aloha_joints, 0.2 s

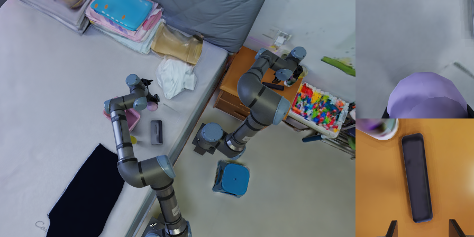R joints -188 -110 -99 -60 90 73, -209 -906 104, 0 0 -100, -16 99 0, 58. L joints -135 -145 -43 -92 79 12, 432 -347 80, -26 -2 -97, -80 -56 22, 75. Camera 46 -6 1445, 13 -24 -96, -88 -48 0
[-2.350, -2.528, -0.750, -1.605, 1.374, 0.207, 0.85, -3.275, -1.928, -1.733, -1.052, 1.577, 1.271, 0.66]

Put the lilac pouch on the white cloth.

[-2.372, -2.553, -0.760, -1.568, 1.371, 0.186, 0.40, -3.275, -1.928, -1.733, -1.052, 1.577, 1.271, 0.66]
